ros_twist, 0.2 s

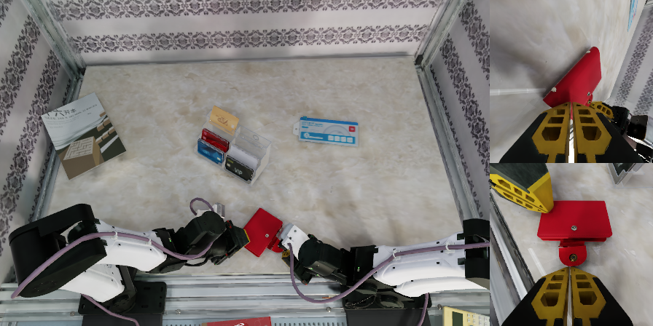R 100 -88 14, 41 57 -71, 80 -59 -1, 0. L 130 17 29, 28 -69 -67, 26 -62 75, 0. Camera -159 -12 942, 49 2 -87, -1 -100 -4

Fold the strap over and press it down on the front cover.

right_twist: {linear: {x: 0.000, y: 0.000, z: 0.000}, angular: {x: 0.00, y: 0.00, z: 0.00}}
right_gripper: {position: 0.000}
left_twist: {linear: {x: 0.000, y: 0.000, z: 0.000}, angular: {x: 0.00, y: 0.00, z: 0.00}}
left_gripper: {position: 0.000}
